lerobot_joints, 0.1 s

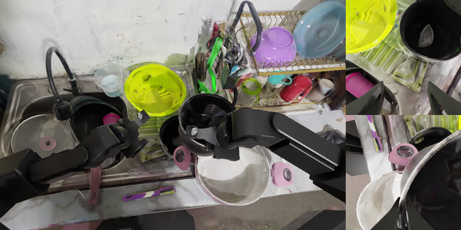R joints -64 70 62 -126 -87 26 84, 289 -241 245, 8 23 -97, 98 -19 3, 6. L joints 49 -21 -71 113 46 22 -70, 383 -50 147, 35 -49 -80, -84 -54 -3, 60. Camera 119 -74 823, 43 -12 -89, -14 -99 7
{"right_j1.pos": -63.9, "right_j2.pos": 70.4, "right_j3.pos": 61.7, "right_j4.pos": -125.5, "right_j5.pos": -87.0, "right_j6.pos": 26.3, "right_j7.pos": 83.6, "right_grip.pos": 6, "left_j1.pos": 49.2, "left_j2.pos": -20.8, "left_j3.pos": -71.0, "left_j4.pos": 113.2, "left_j5.pos": 46.5, "left_j6.pos": 22.0, "left_j7.pos": -70.5, "left_grip.pos": 60}

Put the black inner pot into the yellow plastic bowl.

{"right_j1.pos": -71.5, "right_j2.pos": 65.3, "right_j3.pos": 68.5, "right_j4.pos": -123.1, "right_j5.pos": -86.1, "right_j6.pos": 24.5, "right_j7.pos": 82.3, "right_grip.pos": 0, "left_j1.pos": 47.2, "left_j2.pos": -26.3, "left_j3.pos": -71.1, "left_j4.pos": 119.1, "left_j5.pos": 44.8, "left_j6.pos": 25.9, "left_j7.pos": -69.3, "left_grip.pos": 60}
